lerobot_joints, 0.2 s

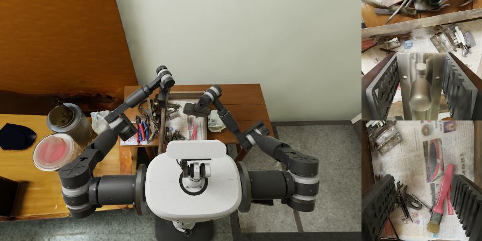R joints -50 95 54 -96 19 112 53, 500 -52 176, 27 16 -95, -13 -97 -19, 46. L joints -143 -99 145 -82 -42 116 -145, 547 112 236, 0 0 -100, 98 -21 -1, 32. Camera -164 48 1279, 50 -2 -87, -3 -100 0
{"right_j1.pos": -50.1, "right_j2.pos": 94.5, "right_j3.pos": 54.2, "right_j4.pos": -96.4, "right_j5.pos": 19.1, "right_j6.pos": 111.9, "right_j7.pos": 53.2, "right_grip.pos": 57, "left_j1.pos": -142.9, "left_j2.pos": -98.8, "left_j3.pos": 144.9, "left_j4.pos": -81.6, "left_j5.pos": -42.4, "left_j6.pos": 116.3, "left_j7.pos": -144.8, "left_grip.pos": 40}

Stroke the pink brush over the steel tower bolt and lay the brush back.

{"right_j1.pos": -52.8, "right_j2.pos": 96.4, "right_j3.pos": 51.8, "right_j4.pos": -95.4, "right_j5.pos": 16.7, "right_j6.pos": 115.3, "right_j7.pos": 57.9, "right_grip.pos": 51, "left_j1.pos": -142.9, "left_j2.pos": -98.8, "left_j3.pos": 144.9, "left_j4.pos": -81.6, "left_j5.pos": -42.4, "left_j6.pos": 116.3, "left_j7.pos": -144.8, "left_grip.pos": 0}
